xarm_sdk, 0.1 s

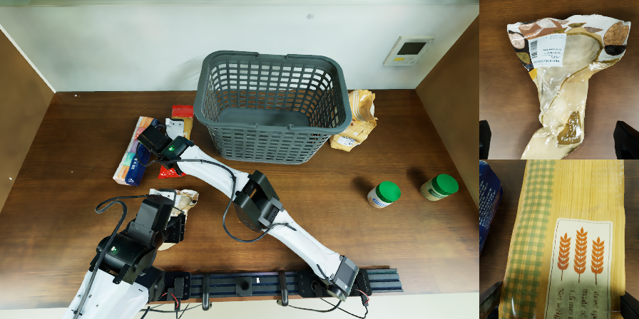R 438 227 62, 66 13 -74, 7 -99 -12, 75. L 169 217 112, 52 -2 -85, -4 -100 0, 83. Camera -18 27 802, 48 -2 -88, -2 -100 2
right.set_servo_cartesian([437.8, 226.6, 61.9, -171.2, -41.6, -1.8])
right.set_gripper_position(534)
left.set_servo_cartesian([168.9, 216.8, 111.9, -179.9, -31.7, -2.3])
left.set_gripper_position(593)

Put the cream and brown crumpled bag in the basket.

right.set_servo_cartesian([429.9, 228.2, 87.2, -172.7, -42.9, 1.8])
right.set_gripper_position(394)
left.set_servo_cartesian([169.0, 216.8, 111.8, -180.0, -31.6, -2.3])
left.set_gripper_position(585)
